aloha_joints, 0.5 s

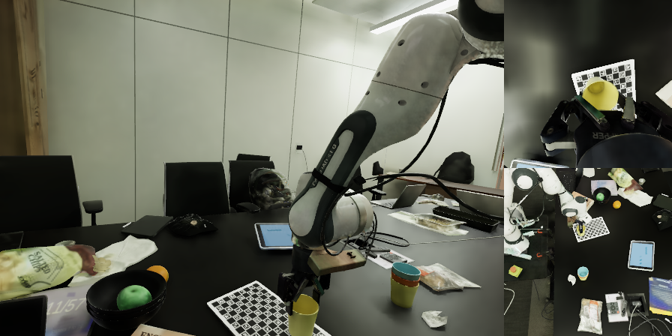R joints 26 28 -9 -133 12 160 6, 486 142 88, 0 0 -100, 0 100 0, 78. Camera 41 524 511, 89 -43 -13, -43 -90 6
[0.453, 0.488, -0.155, -2.328, 0.211, 2.793, 0.109, 0.89]

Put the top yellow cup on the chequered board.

[0.434, 0.518, -0.137, -2.317, 0.226, 2.812, 0.094, 1.00]
